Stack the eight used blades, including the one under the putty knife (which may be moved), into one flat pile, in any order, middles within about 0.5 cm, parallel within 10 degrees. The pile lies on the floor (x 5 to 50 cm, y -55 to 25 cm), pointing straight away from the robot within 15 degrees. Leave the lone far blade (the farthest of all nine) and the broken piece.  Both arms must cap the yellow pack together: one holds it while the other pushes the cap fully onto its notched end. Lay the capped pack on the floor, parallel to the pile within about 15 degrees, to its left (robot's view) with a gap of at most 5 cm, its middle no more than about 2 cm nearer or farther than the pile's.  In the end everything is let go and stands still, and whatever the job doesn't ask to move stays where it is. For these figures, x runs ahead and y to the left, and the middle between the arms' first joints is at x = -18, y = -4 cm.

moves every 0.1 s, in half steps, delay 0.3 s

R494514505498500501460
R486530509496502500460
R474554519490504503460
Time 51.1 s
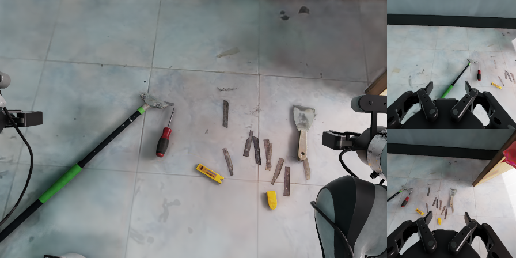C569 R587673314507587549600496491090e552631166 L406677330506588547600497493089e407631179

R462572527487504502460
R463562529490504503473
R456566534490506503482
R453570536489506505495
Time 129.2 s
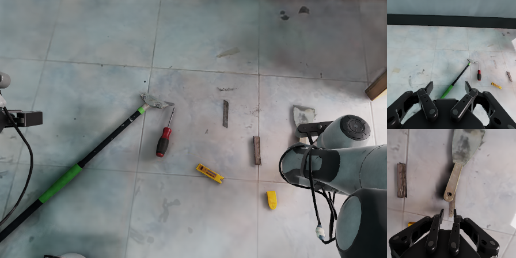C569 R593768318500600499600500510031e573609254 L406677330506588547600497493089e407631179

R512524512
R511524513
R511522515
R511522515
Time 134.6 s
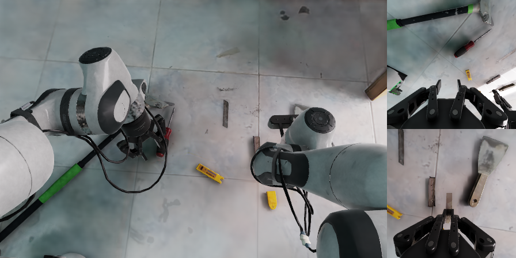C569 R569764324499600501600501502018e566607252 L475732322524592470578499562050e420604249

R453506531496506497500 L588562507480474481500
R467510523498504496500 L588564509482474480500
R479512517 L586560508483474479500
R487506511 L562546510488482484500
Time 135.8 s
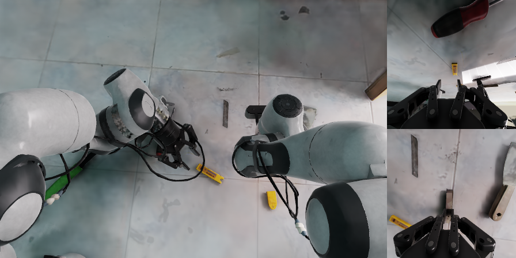C569 R555769332499600499600501499018e565612262 L503751320553575460558502581050e425614278

R503490510 L525518510501492493500
R501490506 L524518508501492493500
R502492504 L520516508500492496500
R500494500 L515512508500494496500
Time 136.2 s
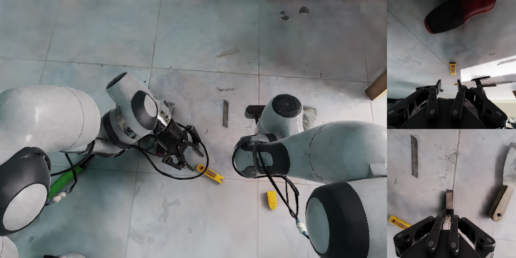C569 R555769333499600499600501499018e565612262 L506753320557572460556502583050e425616281

R502494499 L511510510
R502494499 L510508511
R504494498 L509506509
R502494499 L507506510
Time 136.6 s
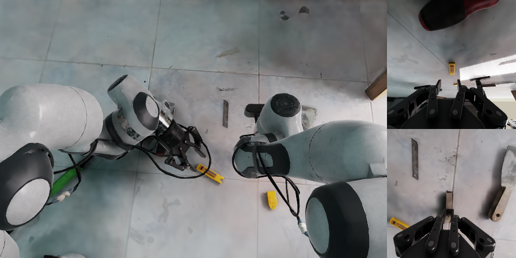C569 R555768334500600500600500498018e565612262 L507755320558571460555502584050e426617282

R501494497 L505506506
R501496497 L504506505
R501496497 L503504501
R502498495 L501500502
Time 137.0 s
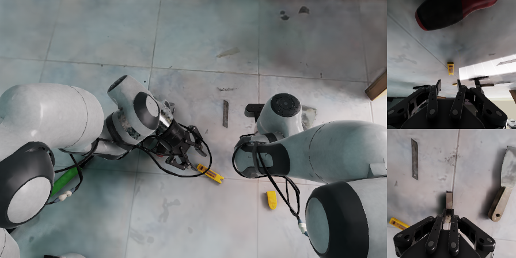C569 R555768334500600500600500498018e565612262 L508755321560570461554501584050e426617283

R502500495
R501500493
R501500493
R501500493
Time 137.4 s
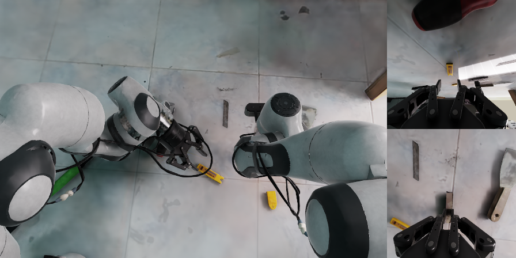C569 R555767334500600501600500498018e565611262 L509756321560570462553501585050e426618284

R501500493
R501500493
R500500496
hold
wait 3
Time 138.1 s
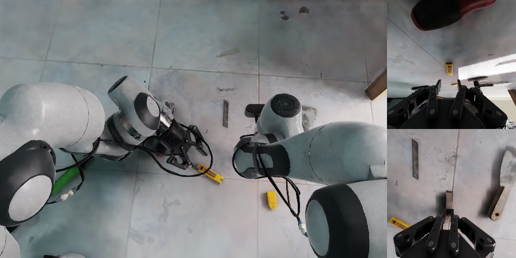C569 R555768333500600500600500498018e565611261 L509756321560570462553501585050e426618284

R500500500498502501540 L498508496500500500490
R500500500498502501540 L498516496500500500490
R500500500500502500540 L497534495500500500491
R499500503500502500528 L498552492
R501486497500500500515 L500564491
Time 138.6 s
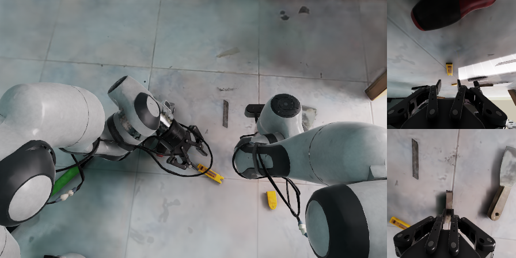C569 R555768333500600500600500498024e565611261 L509756321560570462553501585045e426618284

R502474490 L502570490
R508470461496498500500 L504562494
R512470432492496502500 L508550498
R507478437493496503500 L510534502
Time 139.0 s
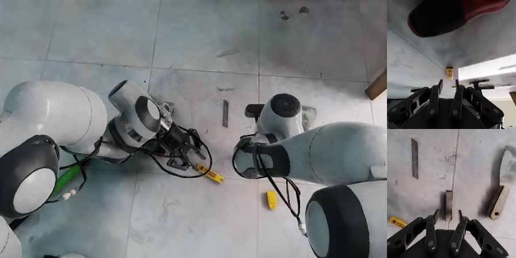C569 R555767333501600500600499498058e565611260 L508761321560570462553500585040e426620287

R508484425493494503500 L511522504
R511490417492494502500 L509514505
R514496409490492503500 L508512503
R516496404490492503500 L507510501
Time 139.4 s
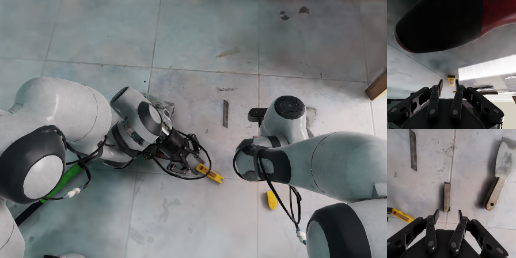C569 R557764326501600496600499498058e564608254 L507768320560570462553501585040e427624291

R517496401490492503500 L507512501
R517494405490492503500 L507512501
R512494432495494503500 L507512501
R513494443496496502500 L507512501
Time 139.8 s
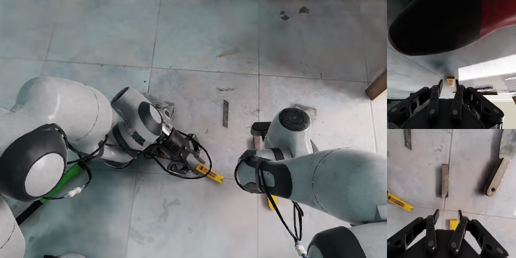C569 R559764313501600490600499501058e562606247 L508768320560570462553501585040e427625292

R510496451496496502500 L507512501
R511500453495496503500 L506512499
R509500458497496504500 L504510500
R508498470 L503506501
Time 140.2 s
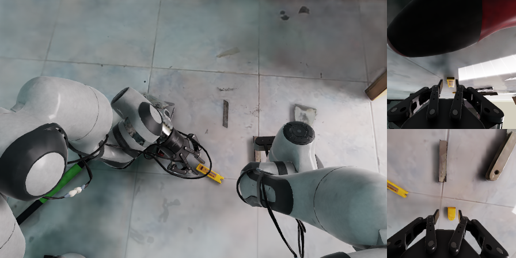C569 R561763302502599486600498503058e561605240 L508769320560570462553501585040e427625293

R508502479500496504500
R506506486
R506510490 L496500502
R505512493502498504500
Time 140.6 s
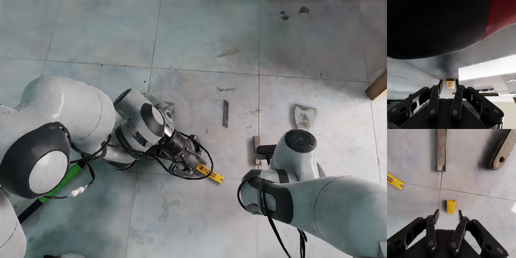C569 R562764295502599483600499505058e560604237 L509770320560570462553501585040e428626294

R505512497
R504510503 L497502499
R503508507
R502508508 L497504499
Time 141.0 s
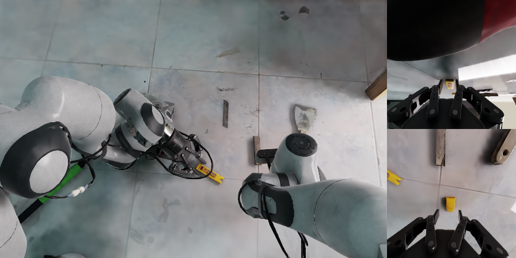C569 R563765292502598482600499505058e560604237 L509771320560570462553500585040e428626294

R503508510 L497504499
R501508506 L497506499
R500506504 L497508499
R496506502 L497508499
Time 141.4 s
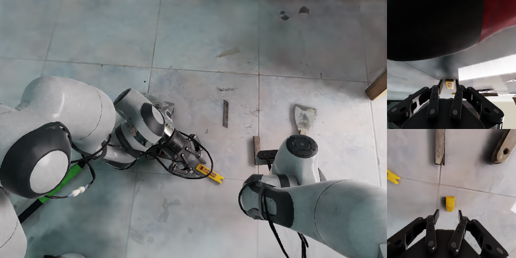C569 R563765292502598482600499505058e560604237 L509771320560570462553500585040e428626294

R495506503 L497510499
R494504501 L499510498
R494504501 L497510499
R496500502 L497510499
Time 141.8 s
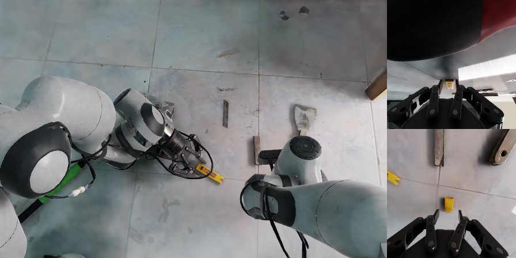C569 R564766293501599484600500506058e560604237 L509771320560570462553500585040e428626294

R497500504 L497510499
R500498504 L497510499
R500498504 L497510499
R500498504 L497510499
